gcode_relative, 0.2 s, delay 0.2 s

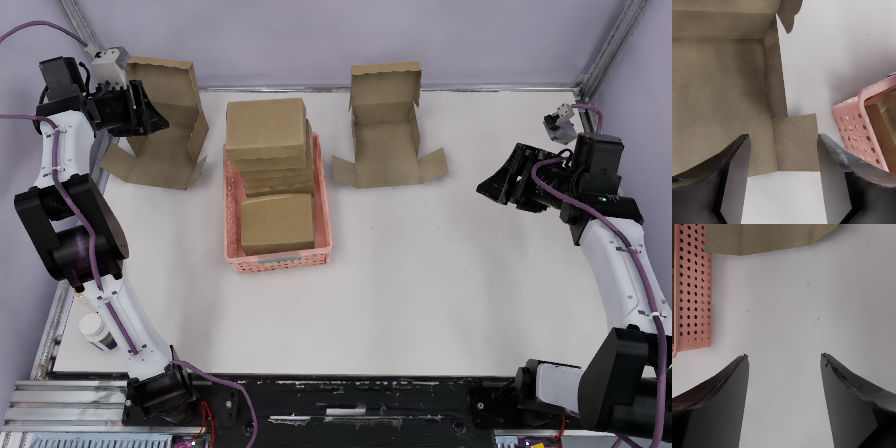R 339 -250 195, 71 45 -53, 15 -84 -52, 50. L 521 405 167, 72 -39 -58, -25 -92 31, 45. Camera -175 11 956, 50 2 -87, 1 -100 -2

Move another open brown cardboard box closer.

T1 G91 G1 X-15.1 Y-18.5 Z-6.1 A-0.3 B-0.7 C-1.0 S51.7
T2 G91 G1 X5.5 Y11.3 Z-4.7 A1.7 B-1.1 C0.6 S46.3
